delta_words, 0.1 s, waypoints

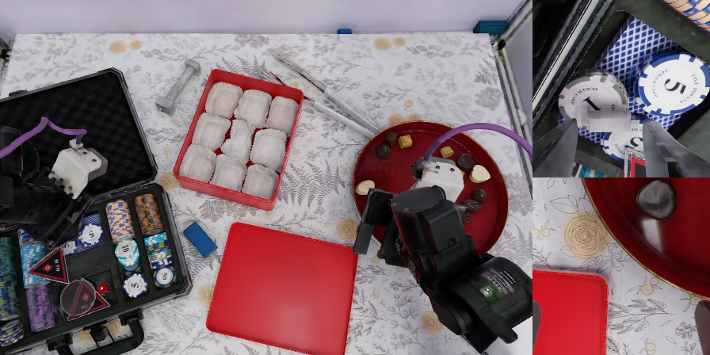R 203 630 137, 2 79 61, 98 10 -15, 88. L -342 679 159, 17 97 20, 79 -1 -62, 36. Camera 755, 1 94 34, 100 -1 0

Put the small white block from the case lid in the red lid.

R right 0 L down 2 tipaway 0 open 1
